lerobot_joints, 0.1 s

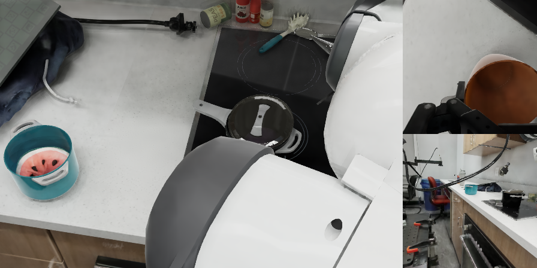R joints -28 30 5 -90 -3 118 35, 624 -279 90, -3 1 -100, 84 55 -2, 78. Camera 70 -61 755, 63 14 -76, 18 -98 -3
{"j1.pos": -28.0, "j2.pos": 29.5, "j3.pos": 4.8, "j4.pos": -89.8, "j5.pos": -3.1, "j6.pos": 117.8, "j7.pos": 35.2, "grip.pos": 89}

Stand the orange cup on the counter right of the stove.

{"j1.pos": -30.6, "j2.pos": 23.8, "j3.pos": 4.3, "j4.pos": -98.3, "j5.pos": -1.9, "j6.pos": 122.2, "j7.pos": 32.0, "grip.pos": 44}
